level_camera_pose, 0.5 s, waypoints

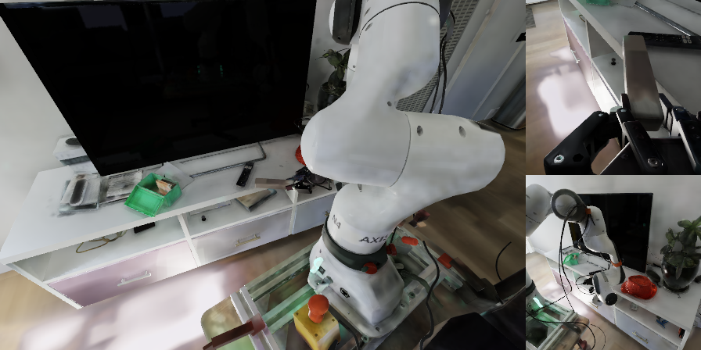R 106 659 647, -90 44 8, 9 0 100, 34. Camera 898, 0 68 73, 100 0 0
R526665412410544508509500600034

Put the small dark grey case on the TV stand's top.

R532660433416544533537501593000
